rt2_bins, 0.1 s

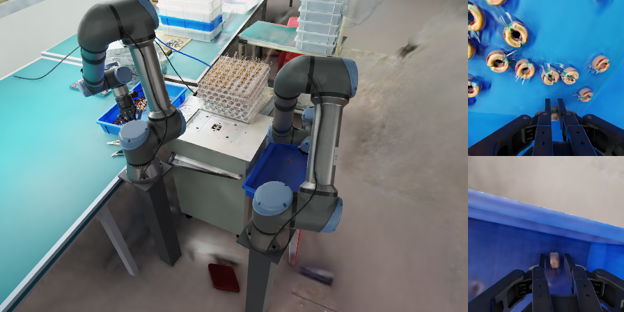R 601 -254 -140, 21 -12 -97, 27 -95 18, 28. L 200 546 -7, -16 -39 -91, 56 -79 24, 11. Camera -547 -486 962, 61 37 -70, 52 -85 0

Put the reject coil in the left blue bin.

0 128 128 128 128 128 128 182 128 128 128 128 128 128 246
